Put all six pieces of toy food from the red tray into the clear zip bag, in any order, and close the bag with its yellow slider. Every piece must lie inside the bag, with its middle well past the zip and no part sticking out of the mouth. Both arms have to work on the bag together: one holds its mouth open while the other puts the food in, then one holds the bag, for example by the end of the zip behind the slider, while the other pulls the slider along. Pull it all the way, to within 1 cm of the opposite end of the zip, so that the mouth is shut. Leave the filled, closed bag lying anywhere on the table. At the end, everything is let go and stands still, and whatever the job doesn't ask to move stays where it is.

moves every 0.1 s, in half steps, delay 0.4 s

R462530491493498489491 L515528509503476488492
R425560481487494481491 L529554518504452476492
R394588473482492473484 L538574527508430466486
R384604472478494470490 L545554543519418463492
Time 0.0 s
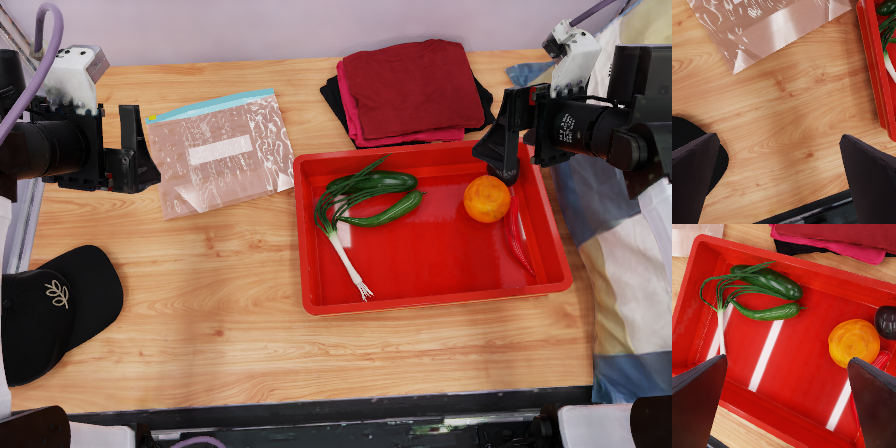C566 R559651348451562561587529540089 L429647334526578557596482481088

R397604483480500467484 L540534561529408462487
R402600489482504467490 L537526571533402460492
R402598489484504467484 L535530573533400458486
R398592489486504467490 L533534570533400458491
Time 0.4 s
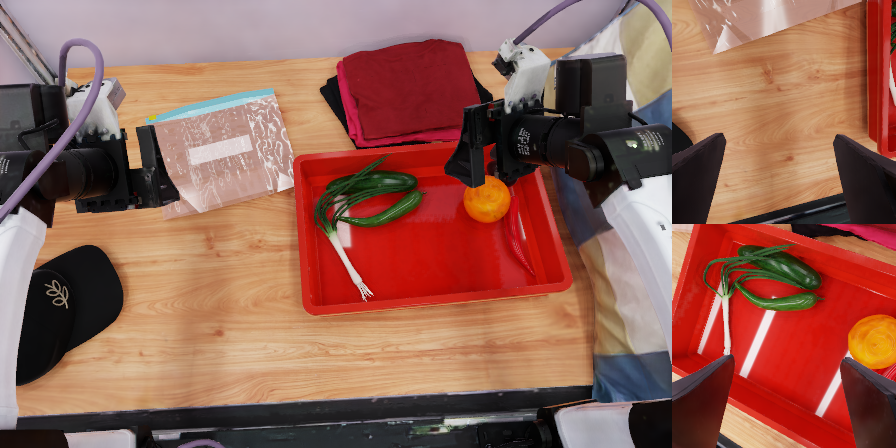C566 R544661342453572552586523546071 L435665332520581555596472506074

R396584491488502469484 L531534570533398456486
R394574493490502469490 L529532570533396456491
R395572487490502469484 L529538570531396456486
R397576481486502467490 L528554566525396456491
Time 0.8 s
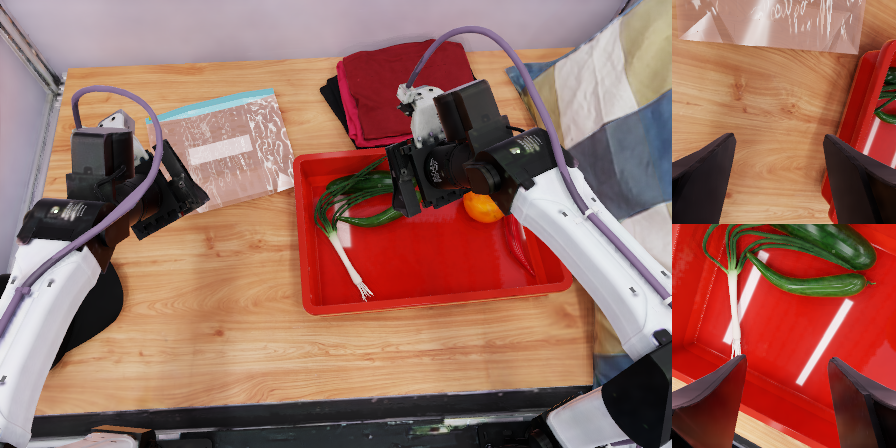C566 R524681337466587537586513549052 L444680335504576565578457546058

R435550486492504475493 L526562560523396455486
R474524492495506486500 L524564554523396455491
R510498497501510492500 L515560549523406461490
R516482507504510496500 L507554549522418467495
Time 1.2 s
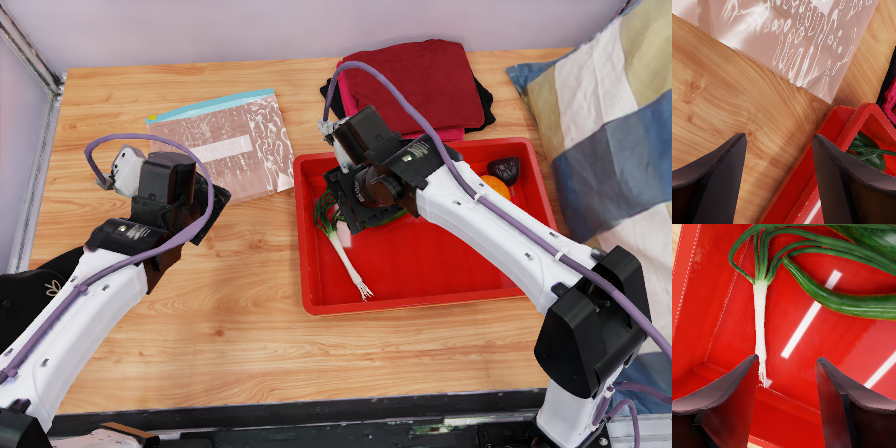C566 R504694335478593529585504552035 L453691341487573567543443570042

R511482509504508498500 L492538554524442478500
R510482507504506498500 L488528557523462486500
R508482507504504500500 L487518551520478493500
R504482506 L489516541518486497500
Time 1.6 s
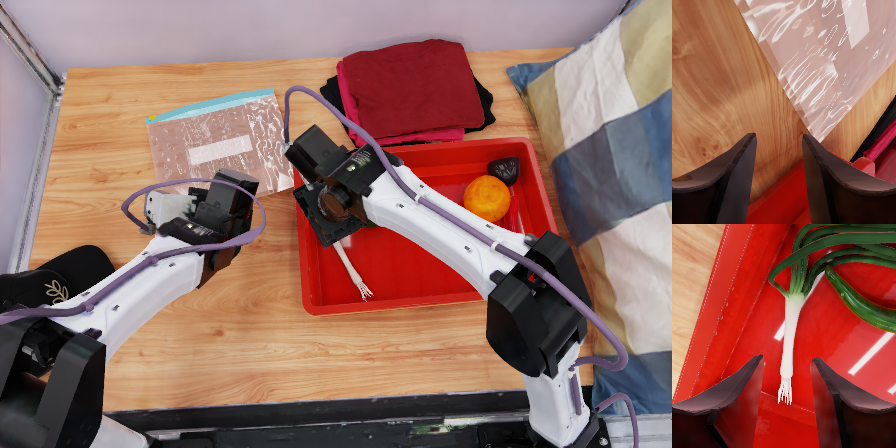C566 R502698333482595527585501552034 L458705344473575560508439579031

R500484504 L488516531514490499500
R498484502 L484516523512490501500
R496484502 L481514515508492503500
R498488500 L479508511506492504500
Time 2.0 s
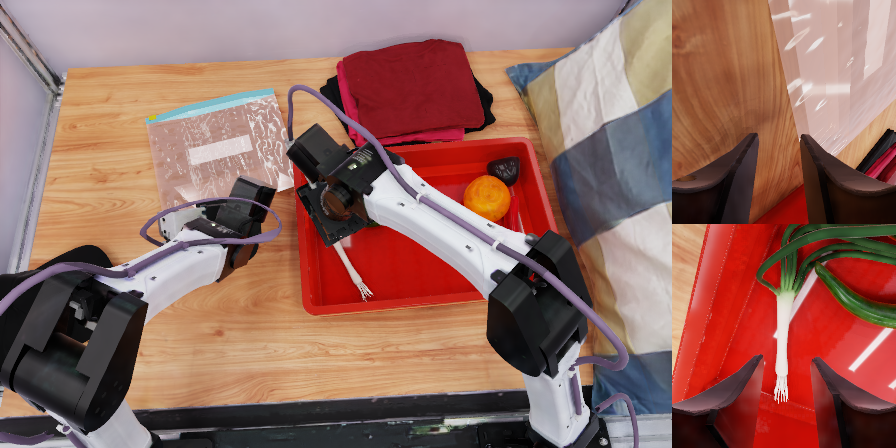C566 R503698333485595528587499550034 L459712349470574561494435576031

R498494500 L480508505504492504500
L478508503502492506500
R500506498 L478508503500492506500
R500506498 L478508503500494506500
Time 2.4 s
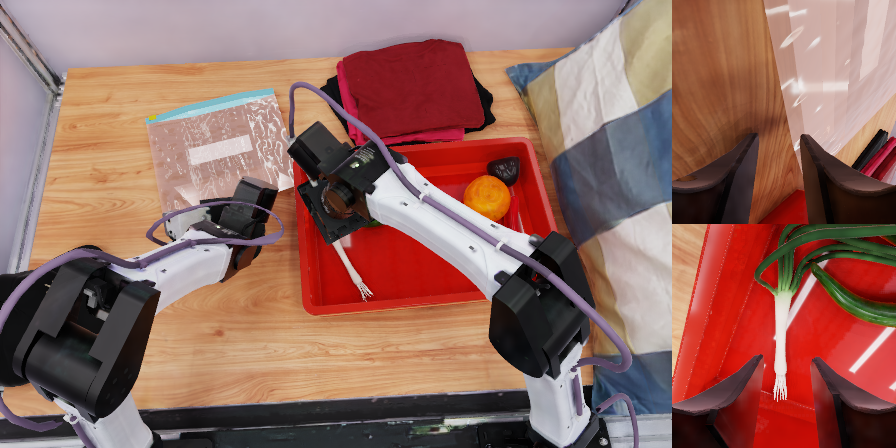C566 R503695334483594529587500550034 L460714351471571564492432573031

R498506498 L480508501500494506500
R500506498 L484508499498496506500
R500506498 L490508495
R500506498 L494508494
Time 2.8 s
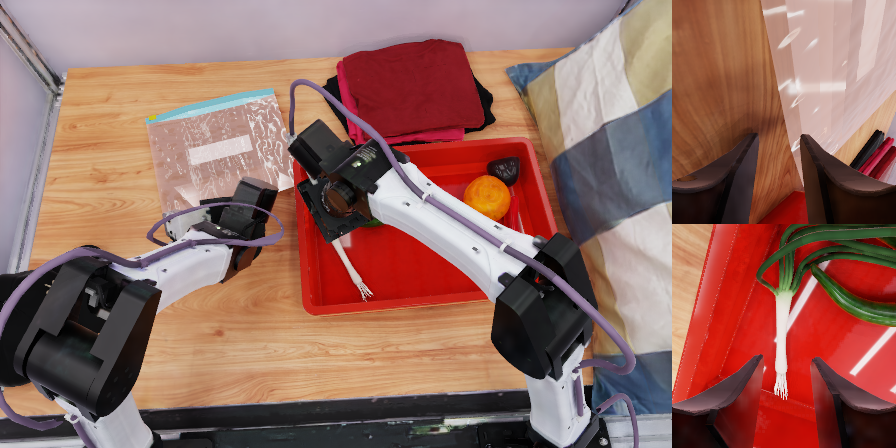C566 R503695334483594529587500550034 L459713352469570564491431572030

R500506498 L496508494
R500506498 L498508494
R500506500 L498508494
R500506500 L498508494
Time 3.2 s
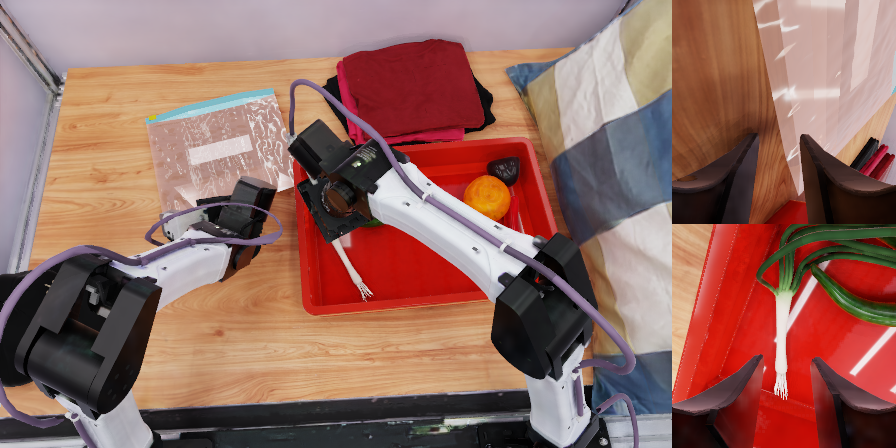C566 R503695334483594529587500550034 L457713352467569564491430571030

R500506500 L498506494
R500506498 L498506496
R500506498 L498504498
R500504498 L498504496
R500506500 L498504496
R500506500 L498504498
R500504500 L500504498
R500504498 L500504498
R500504500 L500504498
R500504500 L500504498
L500504498
L500504498
R496532500500504500500 L498498504500498500500
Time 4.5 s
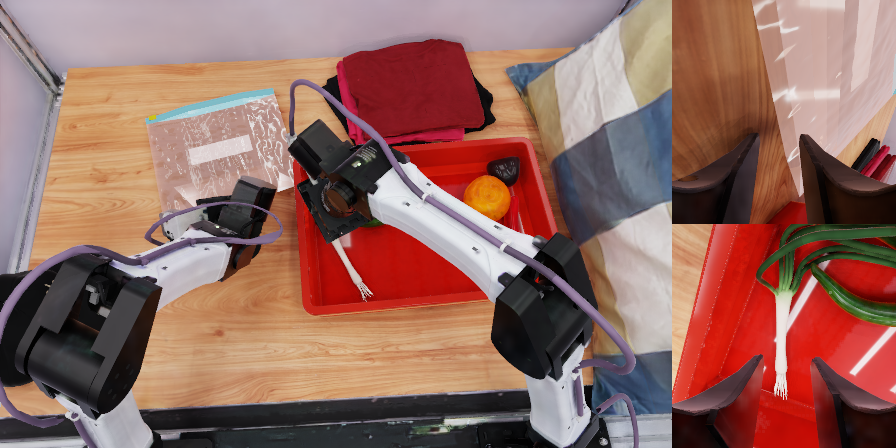C566 R503695334483594529587500550034 L457714352467569564491430571030

R492560499500508500500 L497494510500496500500
R492568499498508500500 L497492512
R492568503500510500500 L499492518
R487560509502508500500 L499490520
R489556509504508500500 L501490522504496496500
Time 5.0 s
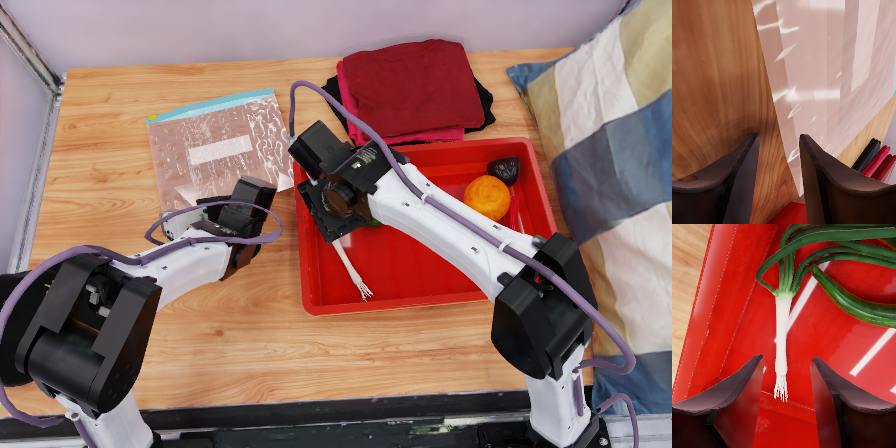C566 R504699333484594529587500549034 L457714353466570563491431572029

R489540507504506500500 L503490518504496496500
R494534506 L505490520504498496500
R494530506 L507490520504498496500
R494530506 L507490522506500494500
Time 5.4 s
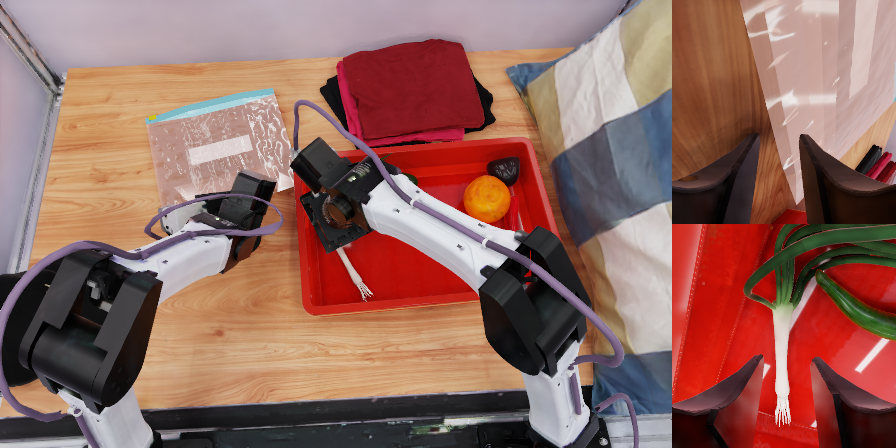C566 R503708333485595528589501547034 L456714355465570562491432573029

R496532504 L509490523506500494500
R498528502 L509490519506500494500
R500526500 L511490523506500494500
R500524500 L510490525507500492500
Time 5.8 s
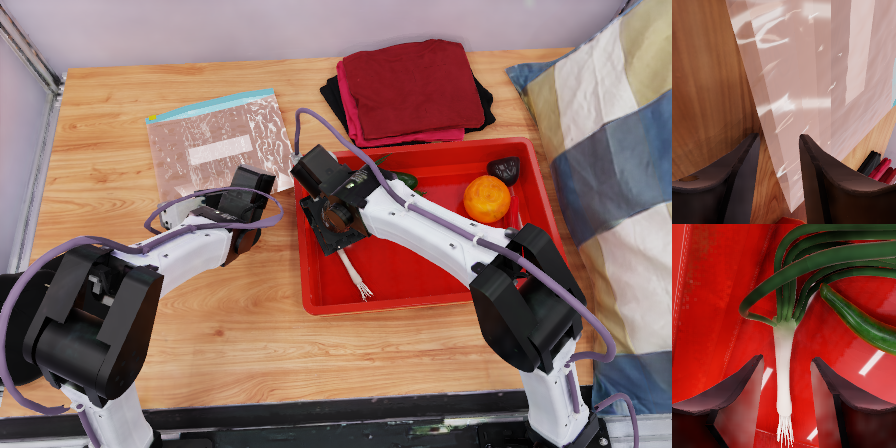C566 R503711334483594529589501546034 L455714356463570561491432573029

R500526500 L510490529507500492500
R500524500 L510490525507502492500
R500520500 L513490519507502492500
R500516500 L515490513507502492500
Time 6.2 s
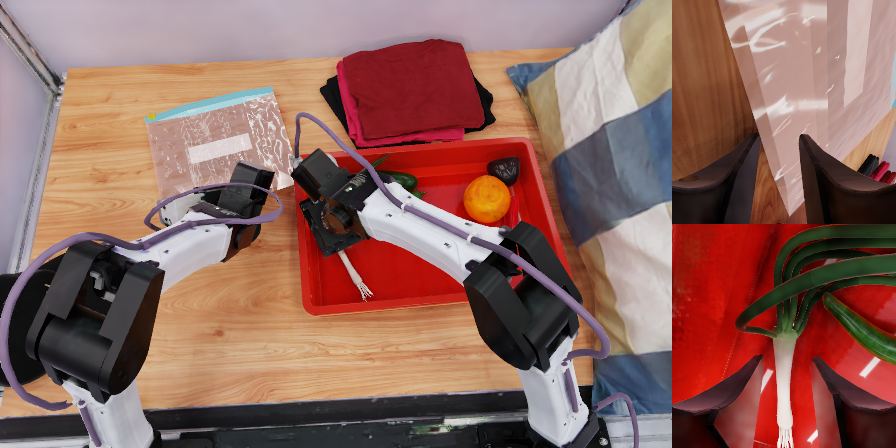C566 R502713334483594530589501546034 L455714358463570561491432573029

R500516500 L515490511507502492500
R500516498 L515490511507502492500
R500516500 L515490511507502492500
R500516498 L515492511507502492500
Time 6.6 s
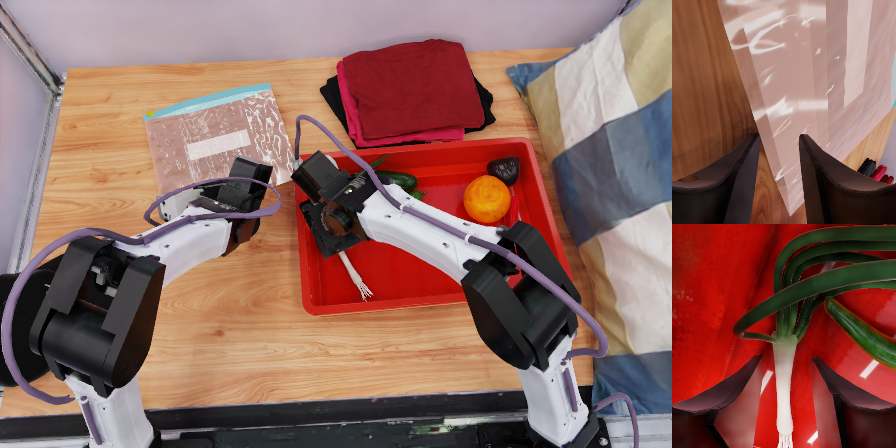C566 R502714334483594530589501546034 L454714359463570561491432573029

R502516498 L513492509504502494500
R502514498 L513492509504502494500
R502514498 L511492509504502494500
R502514498 L510492507504502496500
R502514498 L508492507
R502514498 L506492504
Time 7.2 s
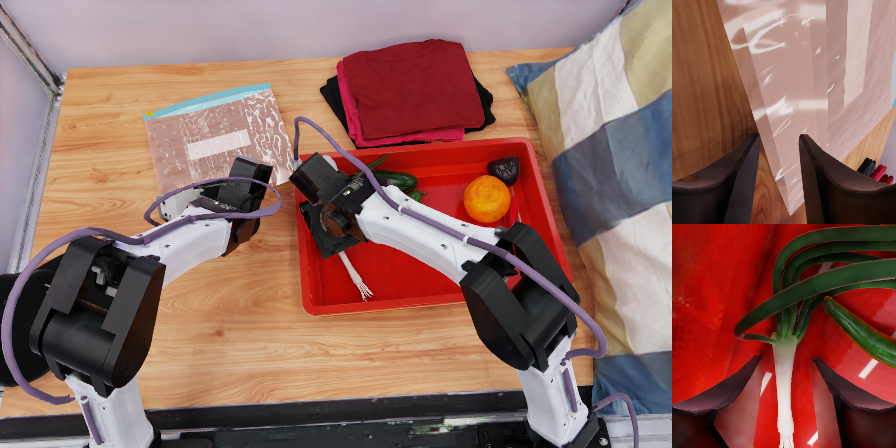C566 R502714334485594531589500545034 L454714360463570561491432573029

R502514498 L504494504
R500514498 L502494504
R502514498 L502494502
R502514498 L500494502
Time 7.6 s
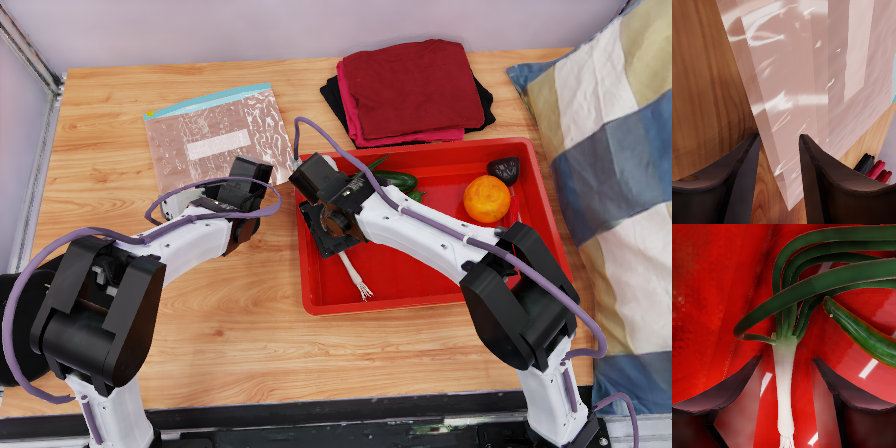C566 R502714334485594531589500545034 L455714360465571561490432573029

R502514498 L500494502
R502514498 L500494502
R502514498 L500494502
R502514498 L500494502
R502514498 L500494502
R502514498 L500494502
R502514498496500500466 L500494502502498500471
R502514498496500500466 L498494502502498500471
R502514496496500498478 L498496502502498500481
R502514494494498498489 L494504494496500502492
R502514494494498500489 L495504492496500502492
R502514494494500498489 L497504492496500502492
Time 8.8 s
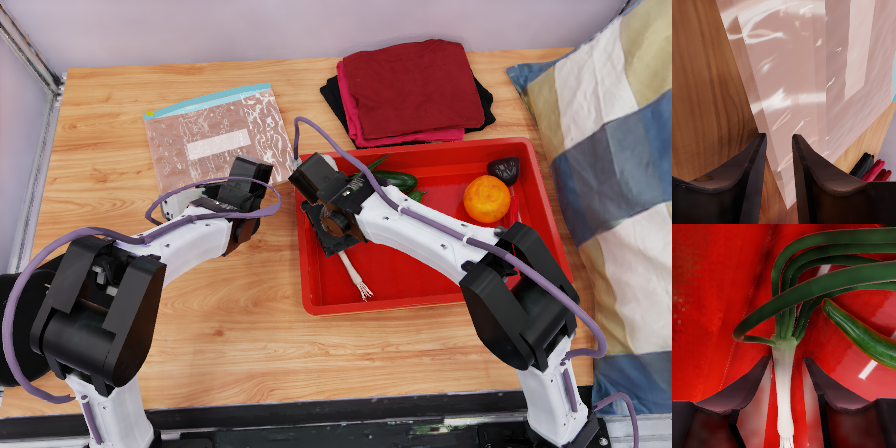C566 R502714335485593532590499545012 L456712362466569563489430570009

R502514494 L499504492
R502514494 L497506492
R502514494 L496504494
R502514494 L496502496
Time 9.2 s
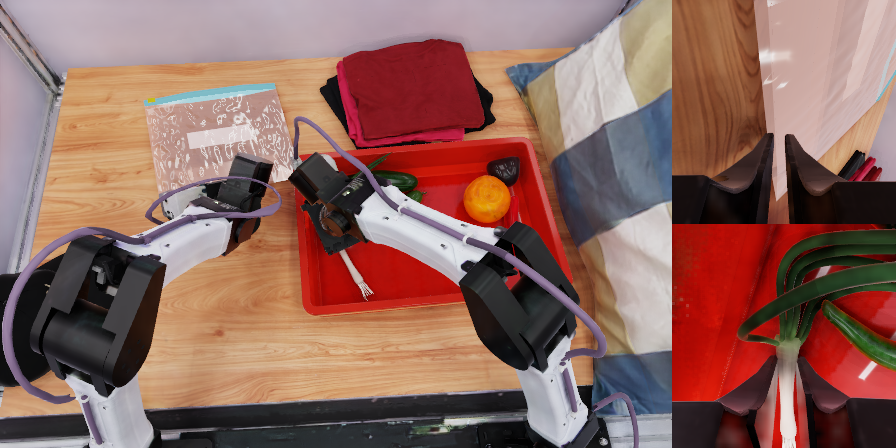C566 R502714335485593532590499545012 L456712361466569563488430571009

R502514494 L498502494
R502514494 L498502494
R502514494 L498502496
R502514494 L498502496
R502514494 L498502496
R502514494 L498502496
R502514494 L498502496
R502514494 L498502496
R502514494 L500502496
R502496494 L474502494498508502492
R502478494 L450502493498514502492
R502462494 L430502491498522502492
R502444494 L420502497500526500492
R502428494 L425498505502534500492
R500412496 L435492510506540498492
R500412498 L441486514510544499493
R504416494502502504490 L443484516512546497493
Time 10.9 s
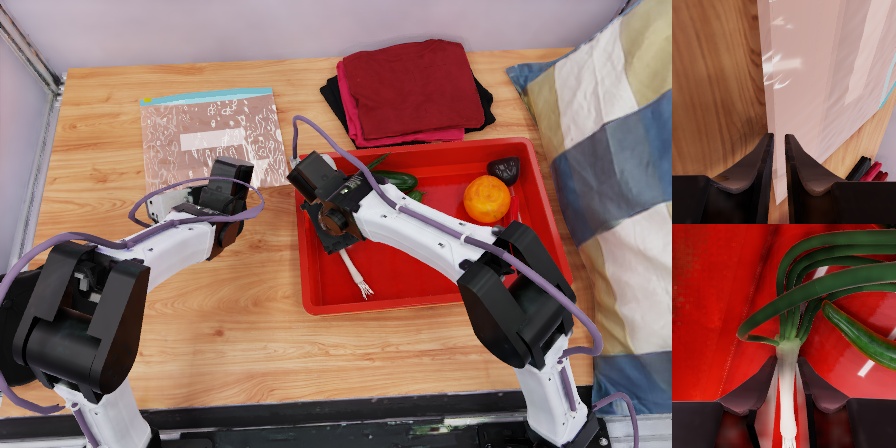C566 R502714334487595530590498544012 L444714358469572562493434575008

R511426493502518504490 L443482520512548497494
R512428495502532506490 L445482520512548497494
R512426499506546506490 L447482520514550497495
R512424503510552507490 L450482523514550497495
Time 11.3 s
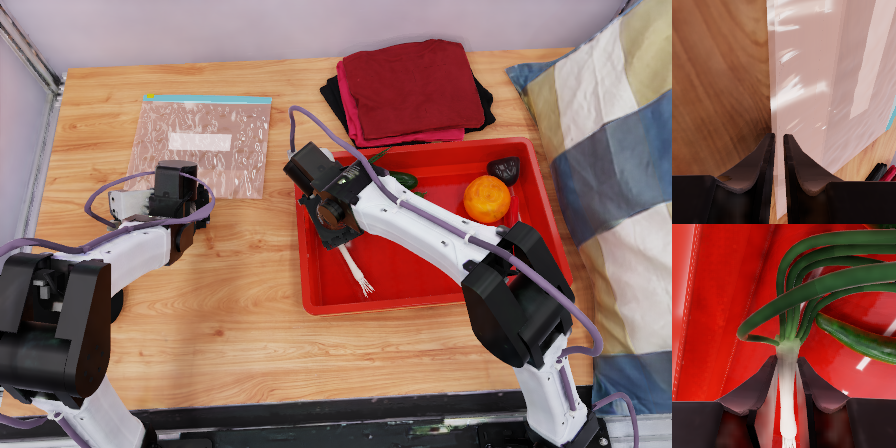C566 R502709335488595529590498544012 L433715357478574563503436576006

R516426505510556507490 L454480529516550497495
R516428503510556505490 L455480537516550497496
R516430503510558505490 L459480541518550497496
R516432503512558505490 L461478541518550497496
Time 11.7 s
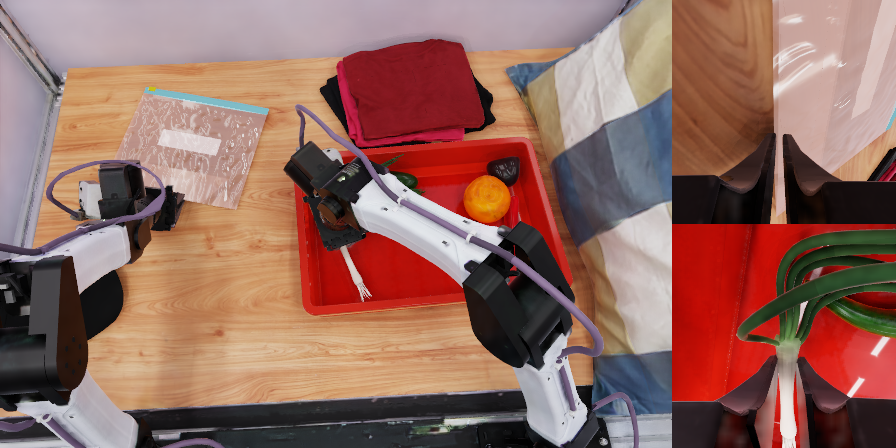C566 R504709333494596528596498529012 L422715355492576565516437576005

R518440501510558505490 L463478542518550497496
R520444499508558503490 L463478542518550497497
R518448499508558503490 L465478542518550497497
R518452501508558503490 L467480540518550497497
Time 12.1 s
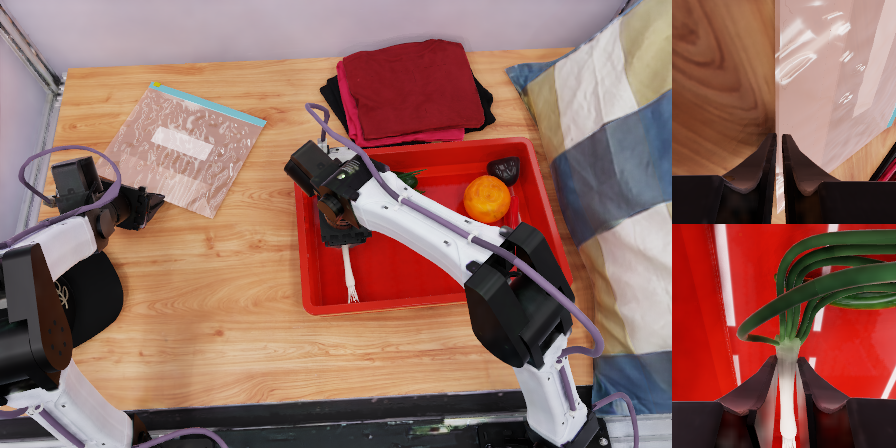C566 R505707332502595530600497502012 L413715357506576565529437572004

R520464499508550501490 L469482538518550497497
R520474497506542498490 L471482538518550495497
R518486499504528498490 L473484538518548495498
R518498499504516496490 L476484536516548495498
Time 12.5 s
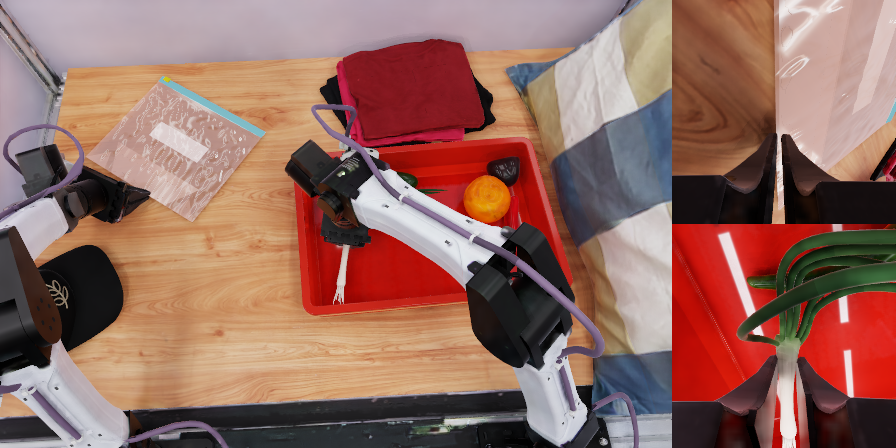C566 R507706332510595530596499473012 L406715360522576561543436564003

R518512497502508496490 L478486537516546495498
R518518497502504496490 L482486535516544495498
R514510501 L486488527516534493498
R510504505 L490490523516530493498
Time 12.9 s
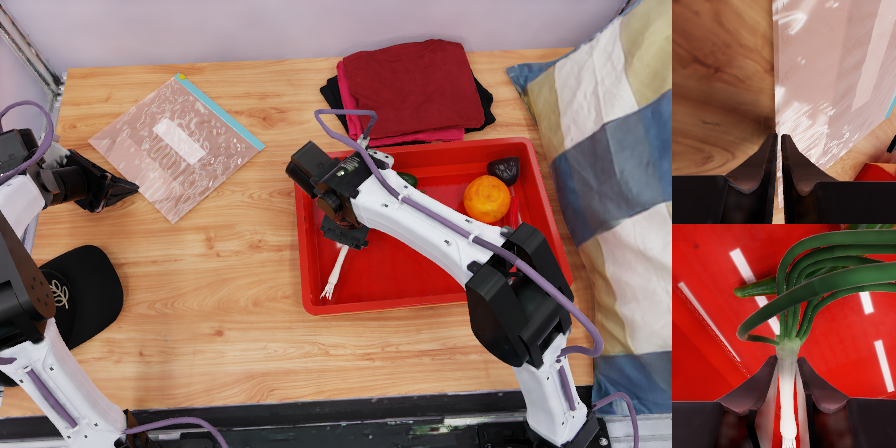C566 R507707332513595529592500460012 L401715363534575557553435555003

R508498507 L490490523516526493498
R510498505 L488488529516524493498
R510500503 L488490531518522493498
R510496503 L488490527516516493498
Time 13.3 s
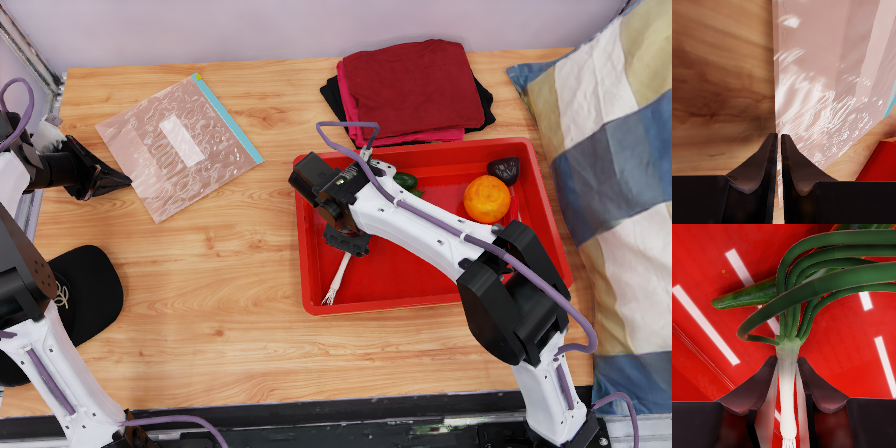C566 R508713331515595528591498459012 L399714365544575549561435545003

R512492503 L488492529516518493498
R512492503 L486490533516520493498
R510492503 L483490539518524493498
R510492503 L488494529517518491498
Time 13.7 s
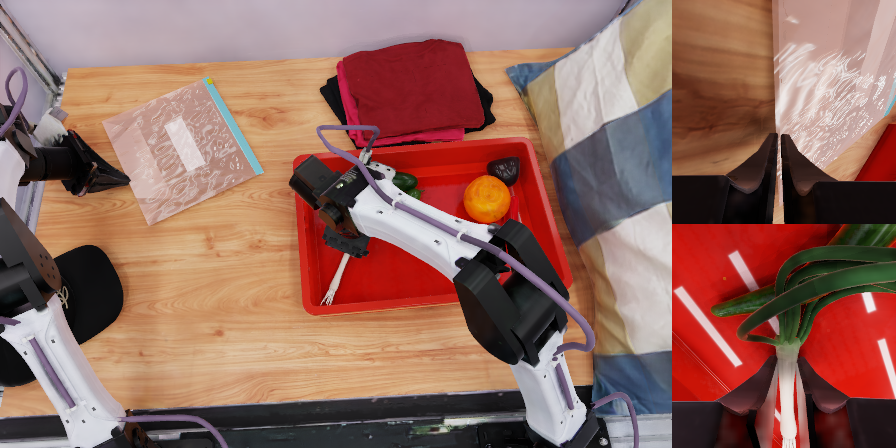C566 R508714331514595529591499459012 L398714367550575544565434538003

R512492503 L495496518515510491498
R510492503 L499494510511504489498
R510492503 L495490518515502491498
R510492501 L492490524516500493498
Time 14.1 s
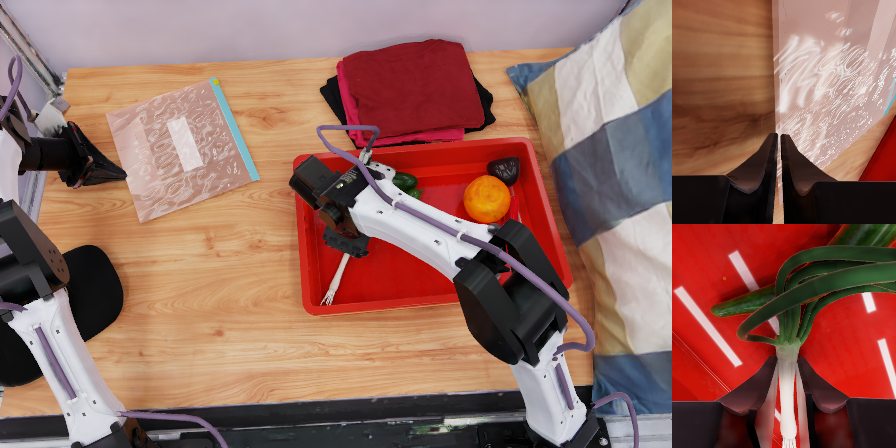C566 R508714331514595529591499459012 L396714371553574541569434530003

R510492503 L488492529520500493500
R510492503 L488494529518498495500
R510492503 L488498527516498497500
R500500500500500500490 L500500500500500500500
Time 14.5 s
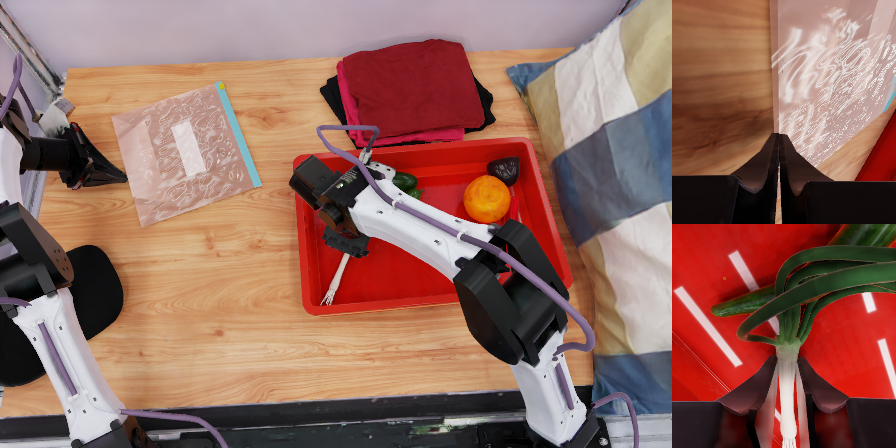C566 R508714331514595529591499459012 L398713368556574537568433530000

L500500500500500500500
L502500496
hold
hold
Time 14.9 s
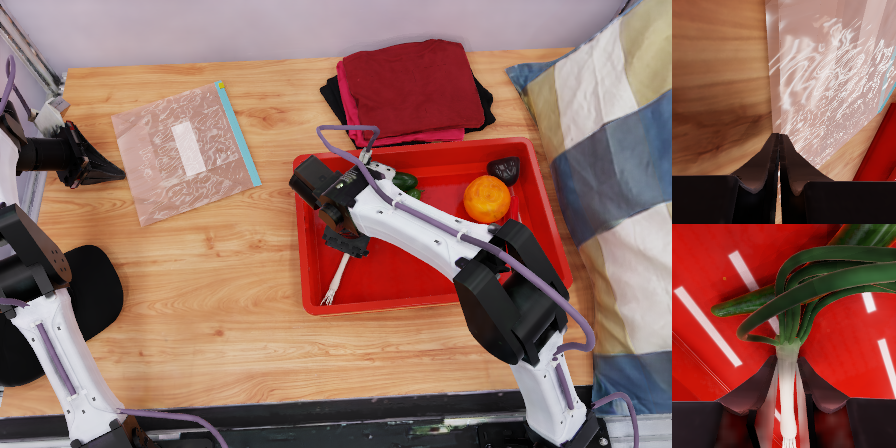C566 R508714331514595529591499459012 L396713370558570541566430527000

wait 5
R502500500500500500523
R502500500500500500523
R502500500500500500521
R510500495
R515502491494500494500
R515502491496500494500
